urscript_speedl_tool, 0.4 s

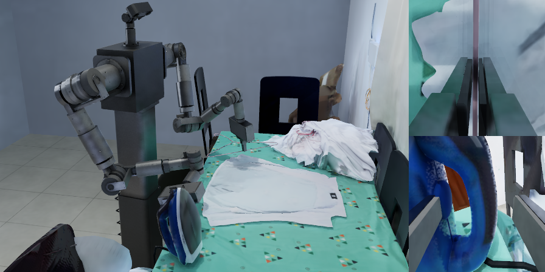R -115 755 1314, -29 8 -95, -91 30 30, 44. L 199 810 2038, 16 98 15, 48 5 -87, 3. Camera 875, 0 34 94, 100 0 0

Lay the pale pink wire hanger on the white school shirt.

speedl(in_tool([0.000, 0.000, 0.000, 0.00, 0.00, 0.00]), a=5) # right
rq_move(115) # right
speedl(in_tool([-0.102, 0.399, -0.059, -0.49, 0.10, 1.43]), a=5) # left
rq_move(255) # left
